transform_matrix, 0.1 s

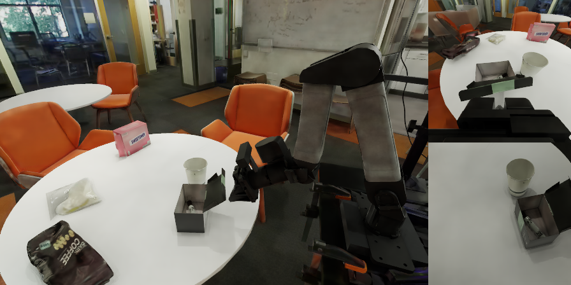R 360 -40 86, 86 10 -50, 11 -99 -1, 0. Camera 224 456 573, 31 -82 -49, -94 -35 -3
matrix: 0.502 0.110 0.858 0.360 0.048 -0.994 0.100 -0.040 0.864 -0.009 -0.504 0.086; gripper: 0.000

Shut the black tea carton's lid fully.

matrix: 0.470 0.096 0.877 0.391 0.048 -0.995 0.083 -0.037 0.881 0.004 -0.472 0.114
